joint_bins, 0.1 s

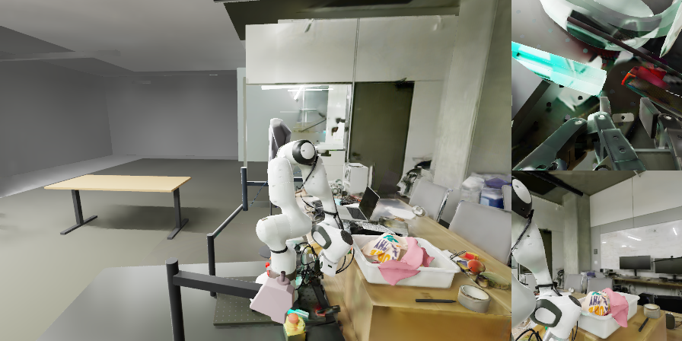R joints -68 -13 90 -175 68 136 11, 143 103 129, -34 34 -88, 80 59 -8, 30. Camera -115 -976 913, -1 98 -20, 100 1 0

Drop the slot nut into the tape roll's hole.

124 128 132 128 129 128 127 89
